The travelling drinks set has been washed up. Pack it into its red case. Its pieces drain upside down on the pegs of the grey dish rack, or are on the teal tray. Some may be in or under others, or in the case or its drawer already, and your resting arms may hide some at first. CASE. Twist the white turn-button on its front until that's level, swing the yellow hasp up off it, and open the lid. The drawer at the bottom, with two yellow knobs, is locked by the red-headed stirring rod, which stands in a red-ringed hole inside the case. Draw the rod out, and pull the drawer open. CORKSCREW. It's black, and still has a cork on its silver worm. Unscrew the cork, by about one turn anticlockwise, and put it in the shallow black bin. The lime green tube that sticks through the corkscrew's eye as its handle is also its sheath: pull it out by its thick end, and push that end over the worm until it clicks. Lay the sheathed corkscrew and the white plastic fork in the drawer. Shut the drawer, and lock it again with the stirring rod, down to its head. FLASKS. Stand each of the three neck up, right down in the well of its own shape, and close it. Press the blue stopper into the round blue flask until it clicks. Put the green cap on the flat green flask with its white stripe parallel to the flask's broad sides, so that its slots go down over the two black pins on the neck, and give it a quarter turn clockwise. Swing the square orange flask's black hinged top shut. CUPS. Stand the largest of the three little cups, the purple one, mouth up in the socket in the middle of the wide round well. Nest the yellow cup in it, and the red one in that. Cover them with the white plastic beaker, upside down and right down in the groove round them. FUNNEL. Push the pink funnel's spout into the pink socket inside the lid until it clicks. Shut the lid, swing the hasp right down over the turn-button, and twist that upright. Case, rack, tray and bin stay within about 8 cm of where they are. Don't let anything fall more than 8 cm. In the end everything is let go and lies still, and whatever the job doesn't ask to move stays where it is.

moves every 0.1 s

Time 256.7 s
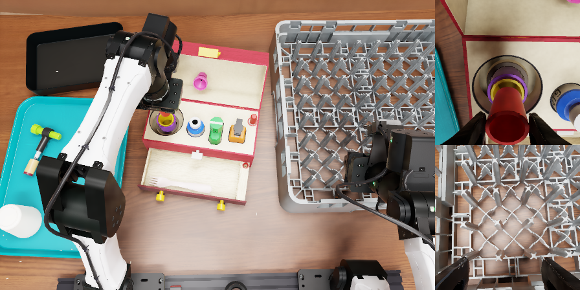C572 R573680299501583555600501495050 L470691334502600509599499484030

R503492501 L498513493496501502500
R502495500 L499508496497501501500
R501498500 L500503499
hold
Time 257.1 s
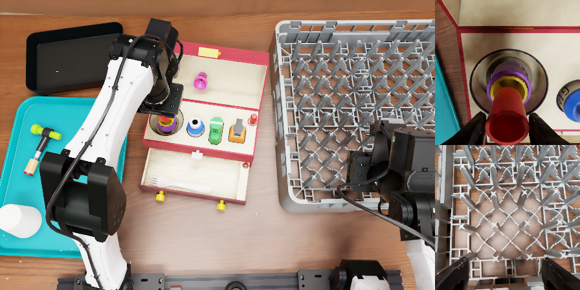C572 R573678300503583556600500495050 L470694333501600505598500483030

hold
hold
L501497500504500500500
L501495500507500499500
L500497498506500499500
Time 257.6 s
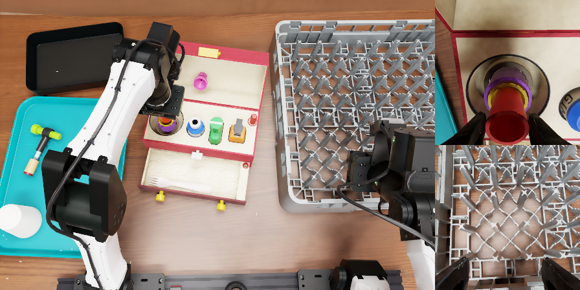C572 R573678300503583556600500495050 L470697333501600506598500482030

L499492498505500499500
L499489500505500499500
L500491500505500499500
L500494500504500499500
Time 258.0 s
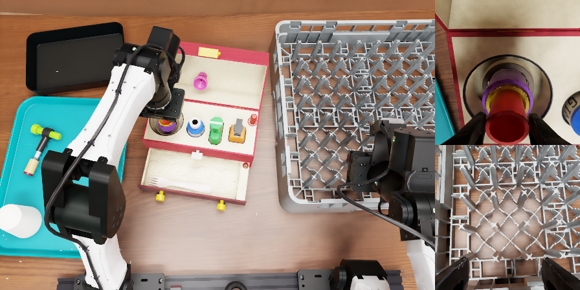C572 R573678300503583556600500495050 L470699333501600507598500482030

L499493499504500499500
L499493500504500499500
L500494500504500499500
L500493500504499499500
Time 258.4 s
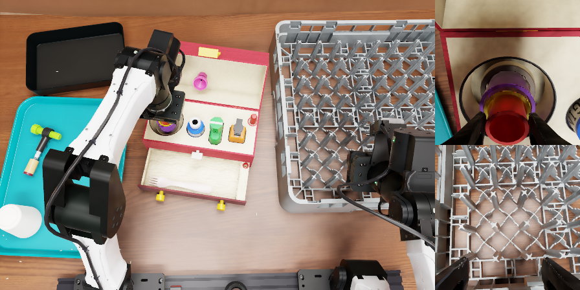C572 R573678300503583556600500495050 L470701333501600507598500482030

L499494500504499499500
L499495500503499499500
L499496500
L500497500502499500500
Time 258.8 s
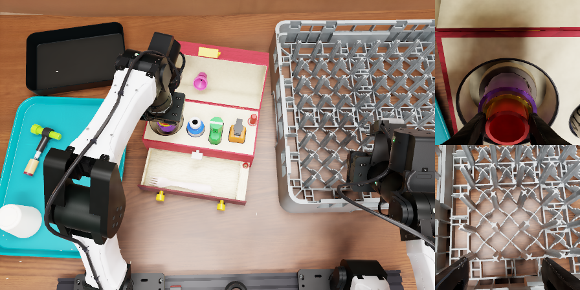C572 R573678300503583556600500495050 L470703333501600507598500482030

L499499500
L499502499
L499502499501499500500
L500500500500500500500
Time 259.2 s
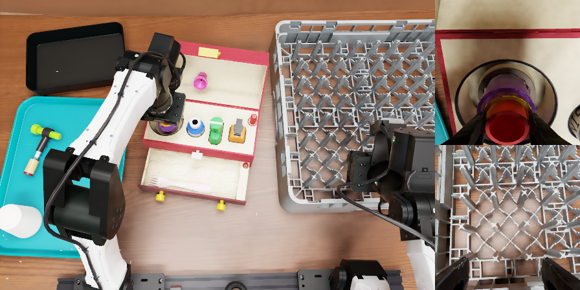C572 R573678300503583556600500495050 L471703333501600508598500482030

hold
hold
hold
L500500500500500500514
L500500500500500500514
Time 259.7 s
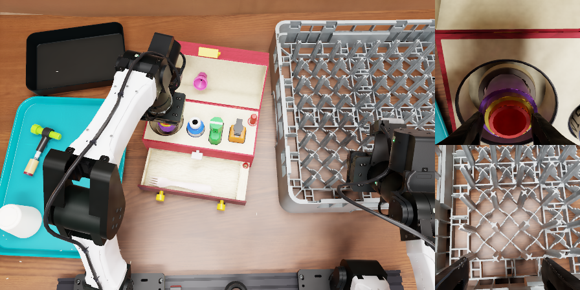C572 R573678300503583556600500495050 L471703333501600508598500482038

L500500500500500500509
hold
hold
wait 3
L501485502501500499500
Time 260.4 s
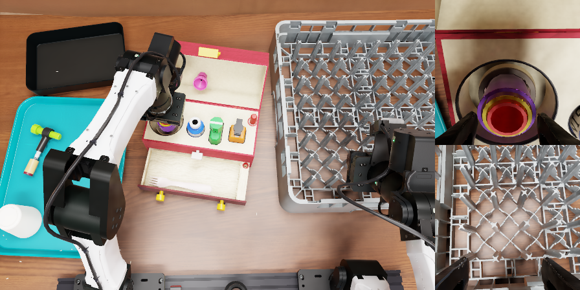C572 R573678300503583556600500495050 L471703333501600508598500482042

L501470504503500499500
L502462507504500499500
L503460508505500498500
L485479505501487496500
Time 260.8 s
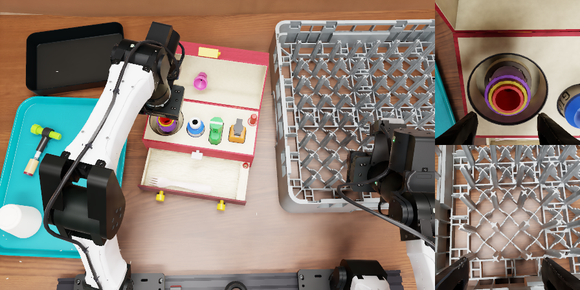C572 R573678300503583556600500495050 L471695333501600509598500482042

L468496503497474494500
L448510500493459491500
L435520497489449489500
L434525491488444488500
